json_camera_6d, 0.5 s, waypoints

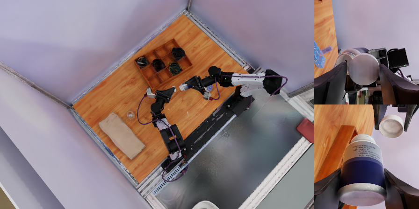R 198 -125 1375, -88 41 22, -34 -26 -90, 49. L 94 -94 1350, 41 -88 24, 0 -26 -97, 38. Camera 1467, 1 -24 -97
{"right": {"position": [0.198, -0.125, 1.375], "rotation": [0.316, 0.873, -0.371, -0.342, -0.260, -0.903], "gripper": 0.049}, "left": {"position": [0.094, -0.094, 1.350], "rotation": [-0.913, -0.394, 0.105, 0.001, -0.259, -0.966], "gripper": 0.038}}

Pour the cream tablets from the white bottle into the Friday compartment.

{"right": {"position": [0.171, -0.127, 1.353], "rotation": [0.376, 0.873, -0.312, -0.260, -0.224, -0.939], "gripper": 0.036}, "left": {"position": [0.095, -0.094, 1.351], "rotation": [-0.913, -0.393, 0.107, 0.001, -0.265, -0.964], "gripper": 0.026}}
